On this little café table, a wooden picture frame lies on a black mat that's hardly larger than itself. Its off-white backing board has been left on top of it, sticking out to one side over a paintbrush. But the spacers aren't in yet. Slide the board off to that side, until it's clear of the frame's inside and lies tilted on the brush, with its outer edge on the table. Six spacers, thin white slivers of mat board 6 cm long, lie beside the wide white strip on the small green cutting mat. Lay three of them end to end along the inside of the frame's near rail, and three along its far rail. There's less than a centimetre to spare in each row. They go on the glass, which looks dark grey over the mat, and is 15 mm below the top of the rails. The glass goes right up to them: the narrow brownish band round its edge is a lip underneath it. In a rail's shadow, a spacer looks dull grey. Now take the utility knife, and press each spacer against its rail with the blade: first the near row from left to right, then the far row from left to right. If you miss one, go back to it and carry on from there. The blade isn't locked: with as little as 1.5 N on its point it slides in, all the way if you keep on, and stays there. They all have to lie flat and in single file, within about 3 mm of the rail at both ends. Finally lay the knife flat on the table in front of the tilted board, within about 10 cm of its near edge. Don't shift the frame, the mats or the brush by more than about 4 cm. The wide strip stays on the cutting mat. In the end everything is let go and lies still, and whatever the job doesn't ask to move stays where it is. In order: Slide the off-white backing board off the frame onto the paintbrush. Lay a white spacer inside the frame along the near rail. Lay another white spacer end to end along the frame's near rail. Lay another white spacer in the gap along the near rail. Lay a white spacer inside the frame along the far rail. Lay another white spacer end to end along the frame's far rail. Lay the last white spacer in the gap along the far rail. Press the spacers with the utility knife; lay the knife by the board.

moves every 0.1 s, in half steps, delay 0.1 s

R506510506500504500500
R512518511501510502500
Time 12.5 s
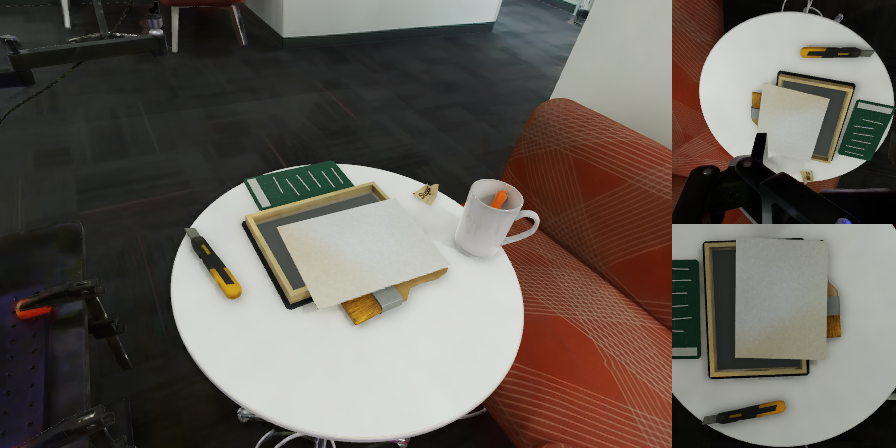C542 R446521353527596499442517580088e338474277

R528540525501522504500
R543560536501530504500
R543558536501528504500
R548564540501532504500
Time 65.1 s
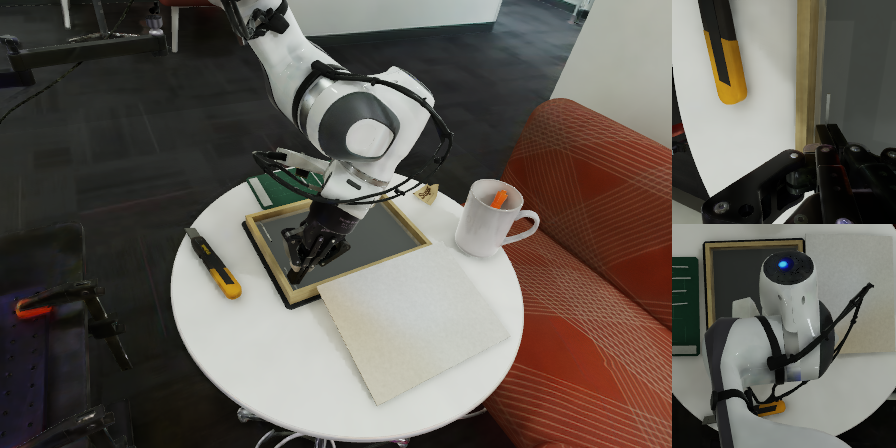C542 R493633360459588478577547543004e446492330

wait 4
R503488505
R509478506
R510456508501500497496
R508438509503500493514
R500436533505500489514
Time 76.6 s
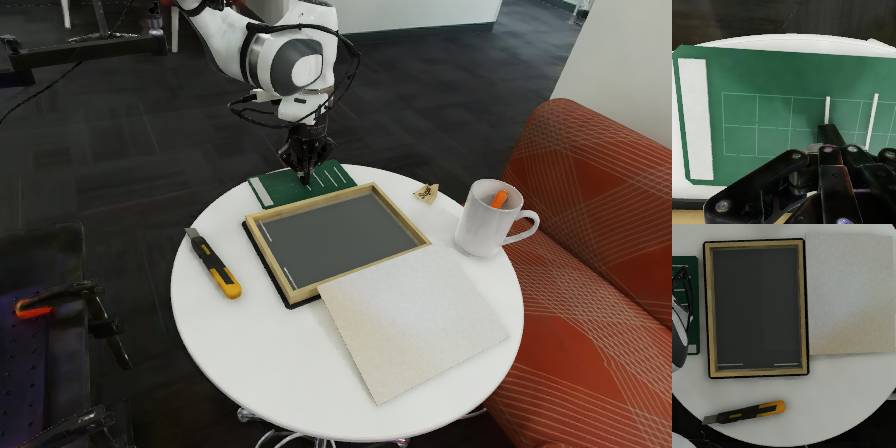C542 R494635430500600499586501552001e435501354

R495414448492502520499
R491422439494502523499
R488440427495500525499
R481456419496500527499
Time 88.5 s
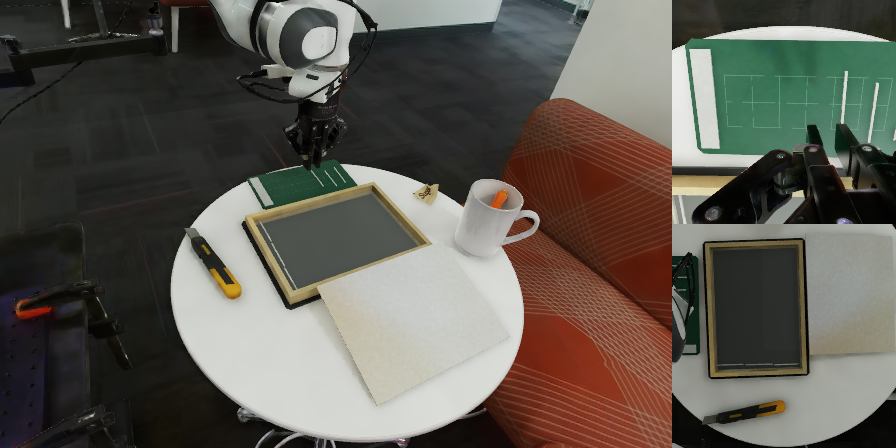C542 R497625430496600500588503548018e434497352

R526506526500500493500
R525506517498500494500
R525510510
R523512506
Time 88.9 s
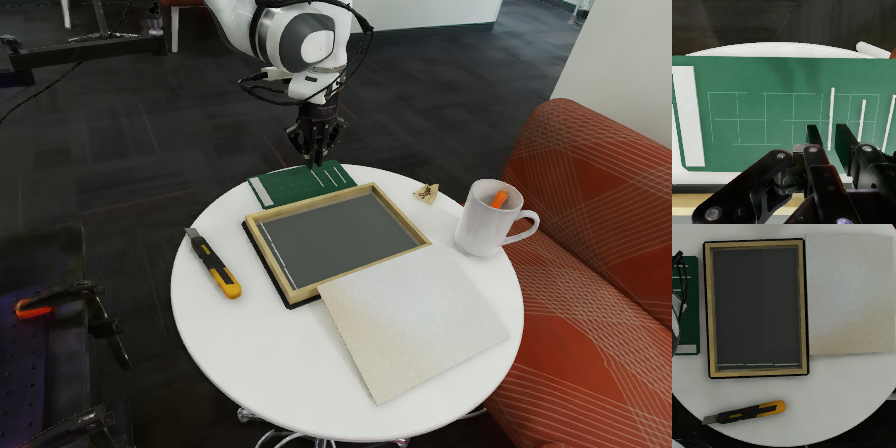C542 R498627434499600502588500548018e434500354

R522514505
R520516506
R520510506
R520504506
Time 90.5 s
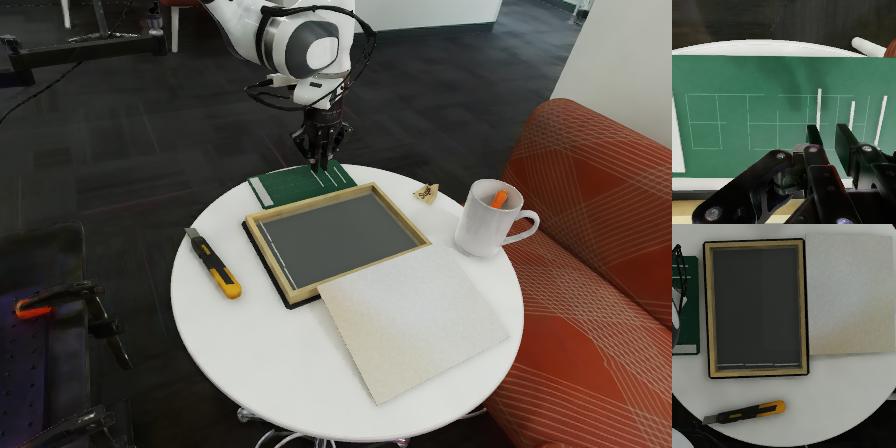C542 R501630435501600501588499548018e435504356

R499506498
R499514498
R499520498
R497524499
R500518500
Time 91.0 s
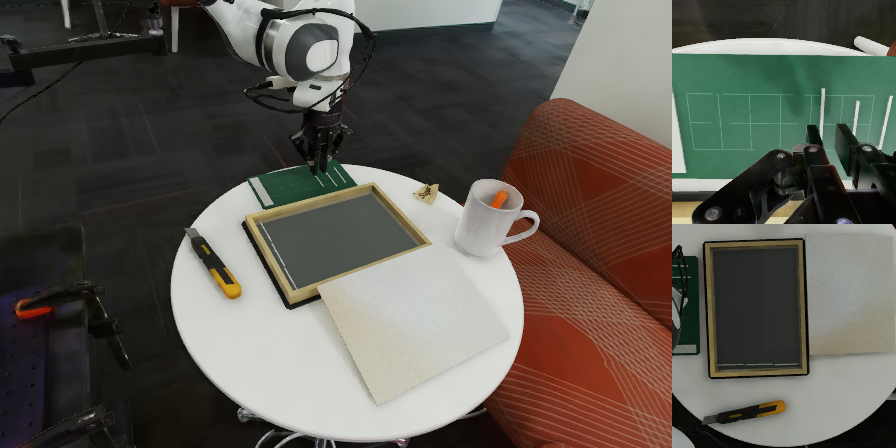C542 R500632434500600500588500548018e435504356

R502516503
R503514505
R504512507
R504512507
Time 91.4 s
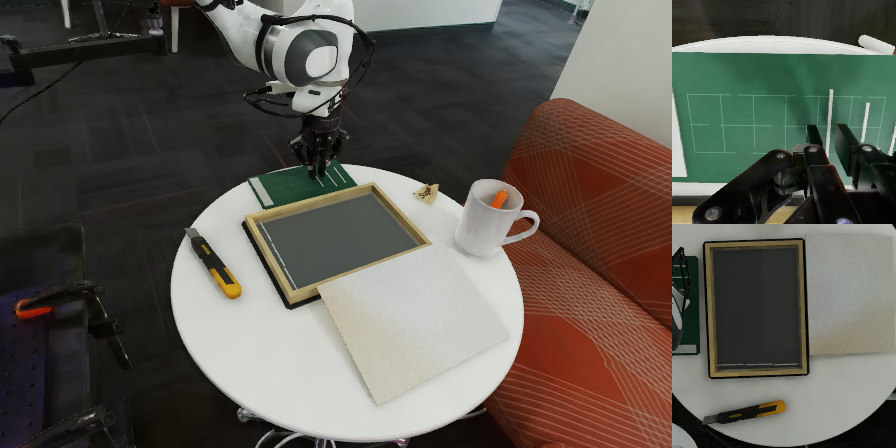C542 R500633434499600499588501548018e435505357

R505512508
R505510508503502498500
R505510508
R505510508
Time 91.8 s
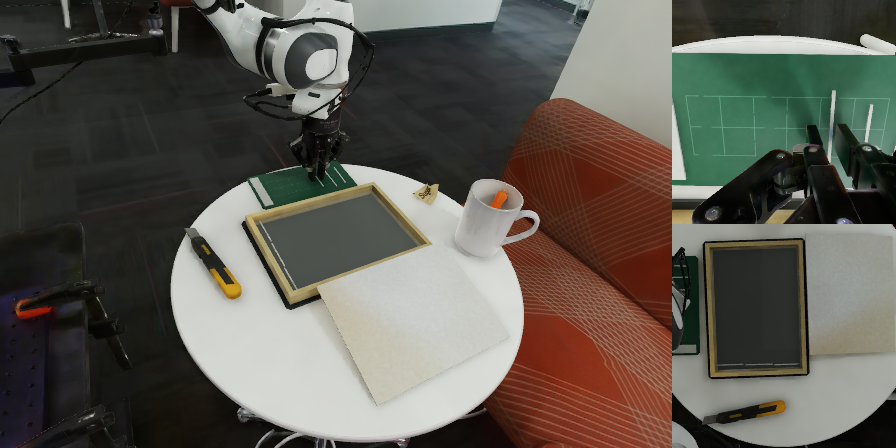C542 R500634433499600499588501547018e436506357

R505510508
R505508508
R505506508
R505506508
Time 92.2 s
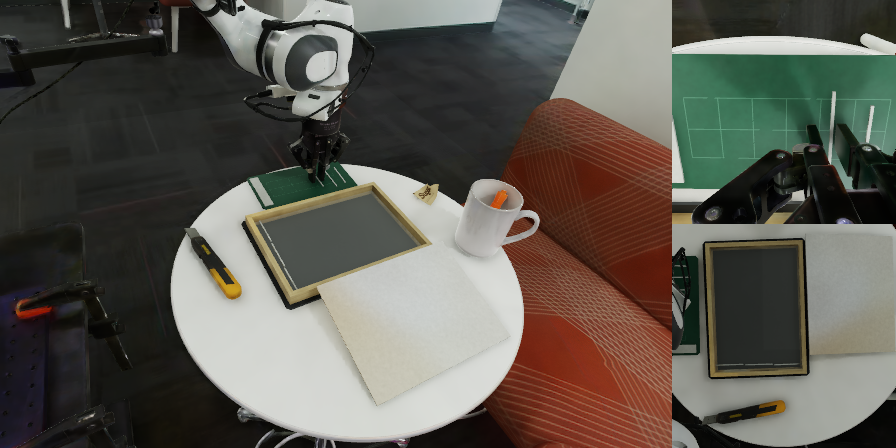C542 R500635433499600499588501547018e436507357

R505504508
R503504508
R502504506
R501504504
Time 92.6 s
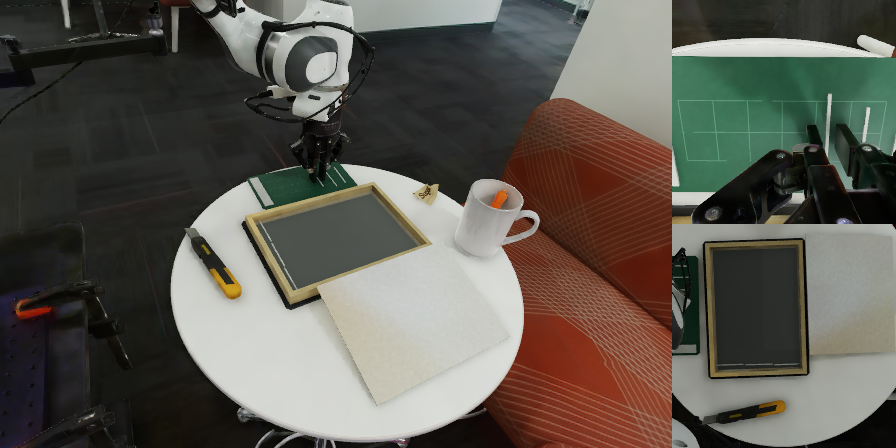C542 R501635434500600500588500547018e436507357

R500502500
hold
hold
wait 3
R499502498500500500482
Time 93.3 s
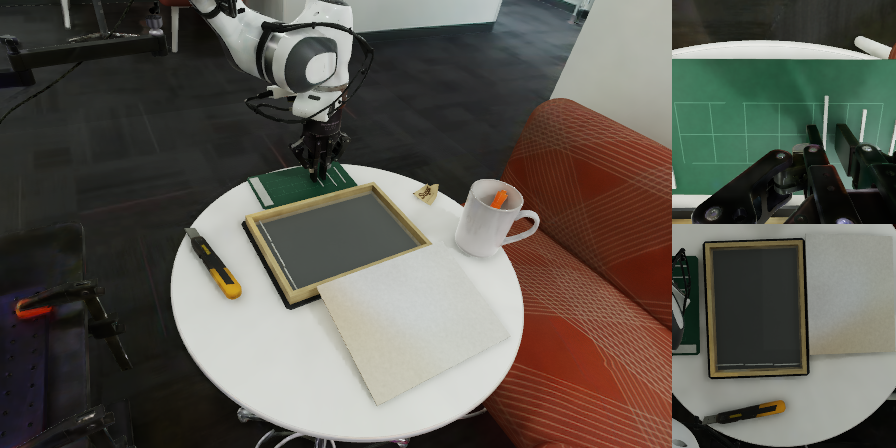C542 R501635435501600500588499547018e436507357

R499502498500500500482
R497502499500500500486
R497502499500500500495
hold
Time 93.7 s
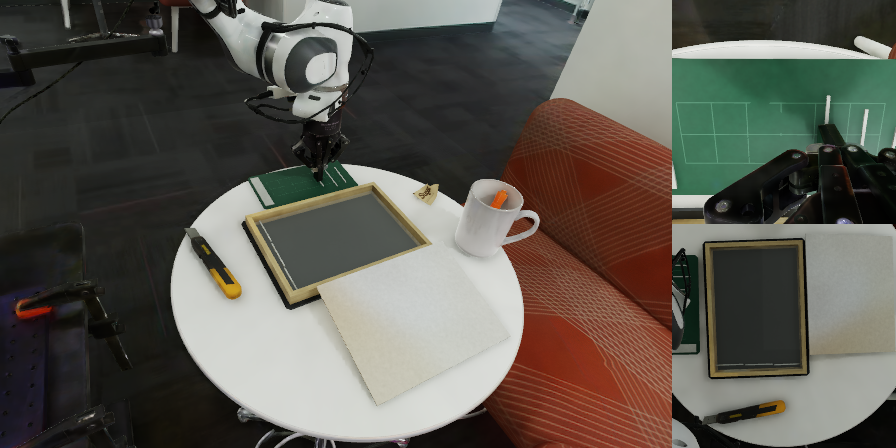C542 R501636435501600500588499547001e436507357

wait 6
R497490499
R497478499
R497460499502500496499
R497440499506500491499
R511422483511500481499
R520408465515500471499
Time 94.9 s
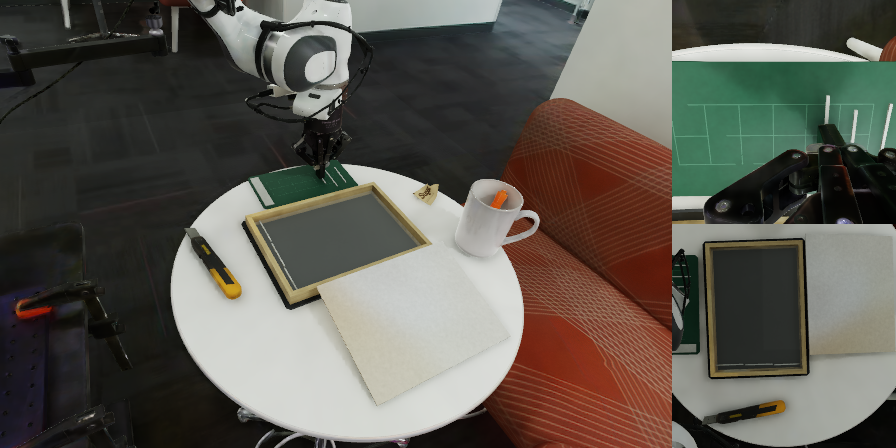C542 R503633437505600504588493547001e435504357

R535422441514500470499
R542442422512498471499
R544460418511498473499
R547472419511498473499
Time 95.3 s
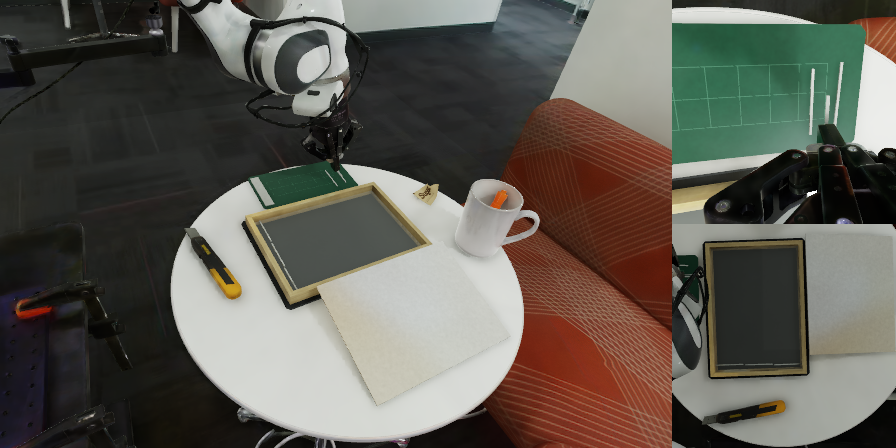C542 R511626431520597512586477545001e432497354

R548476423512498475499
R546478429511498476499
R526478449506498484499
R521484462506496487499
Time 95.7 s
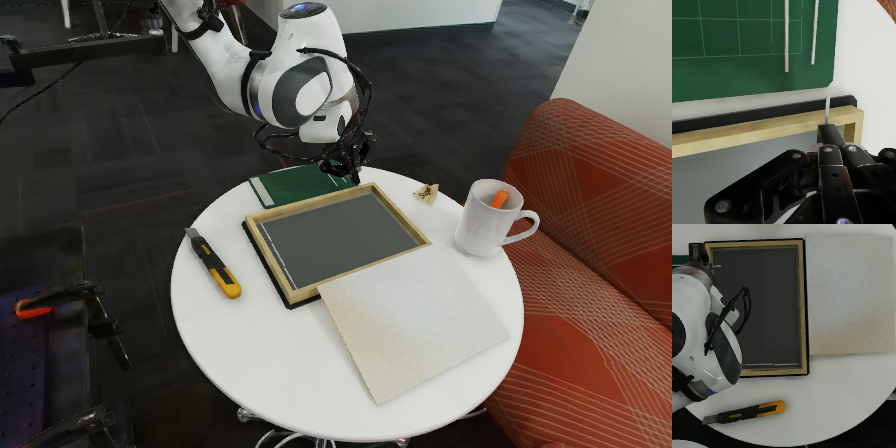C542 R521626421534592518582462543001e433495352

R518488473505496489499
R519492478505496489499
R521498481504498492499
R519502485503496493499
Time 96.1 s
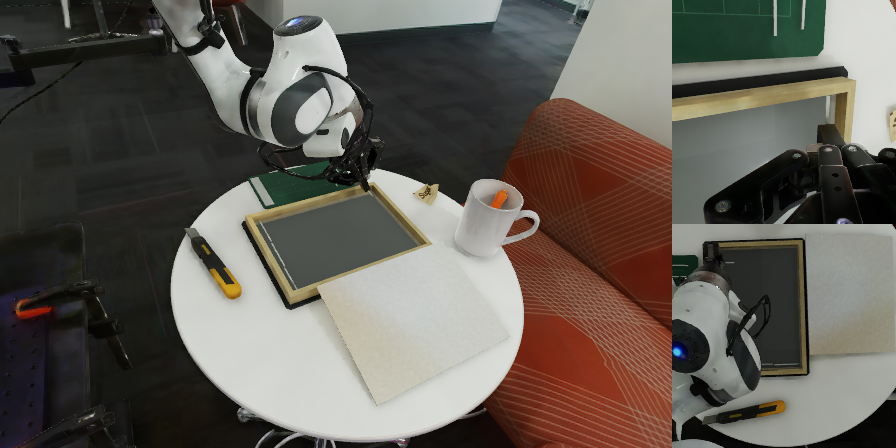C542 R526625415540589522579455542001e434496351

R513502491502496496499
R511504498
R508506502
R509508506
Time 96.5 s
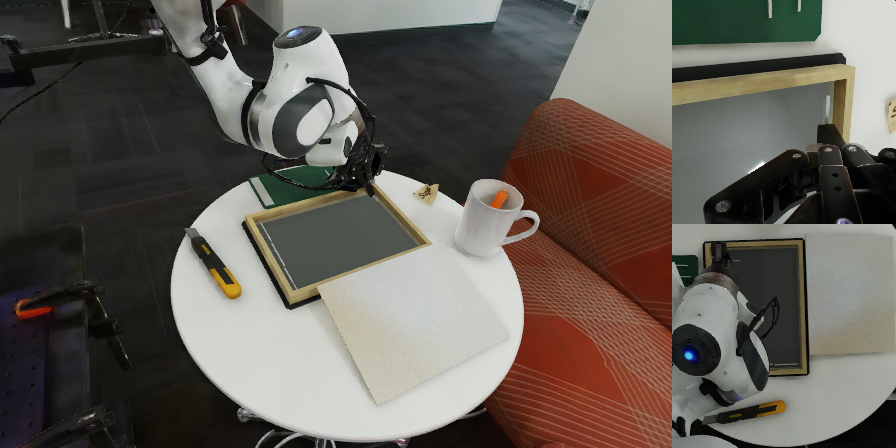C542 R528627414542588522578453541001e435497352

R510510508
R514512510
R514508510
R512502511
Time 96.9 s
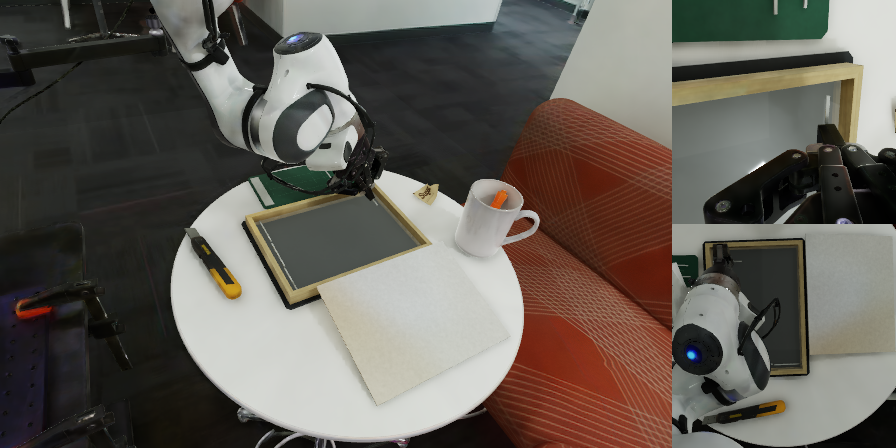C542 R528629414541588522578453541001e435498352

R510498512
R509496511
R508494509
R508496509
